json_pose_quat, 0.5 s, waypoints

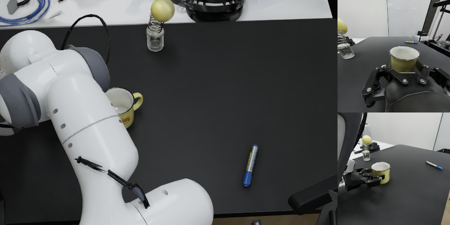R 535 96 51, -6 -98 -20, -100 5 2, 89. Camera -409 -29 1241, 61 -2 -79, -3 -100 0
{"arm": {"position": [0.535, 0.096, 0.051], "rotation": [0.463, 0.536, -0.560, 0.430], "gripper": 0.089}}

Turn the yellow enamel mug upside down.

{"arm": {"position": [0.533, 0.092, 0.049], "rotation": [0.452, 0.539, -0.568, 0.428], "gripper": 0.042}}
